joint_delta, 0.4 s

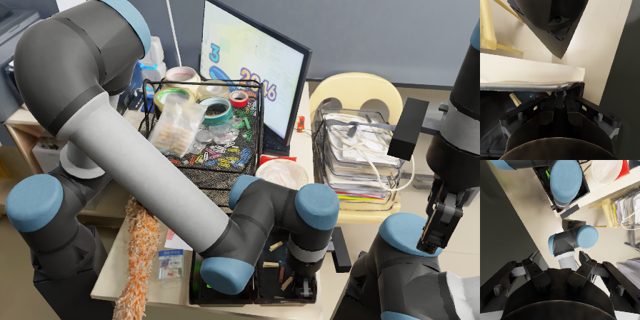R joints -160 -141 105 -49 -90 19, -128 -327 409, 0 -8 -100, 91 -41 3, 85. L joints -220 -65 106 -131 -90 -25, -47 -190 51, 0 0 -100, -99 -13 0, 10. Camera -448 -87 794, 73 6 -68, 10 -99 2

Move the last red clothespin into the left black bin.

L500509503489501500500
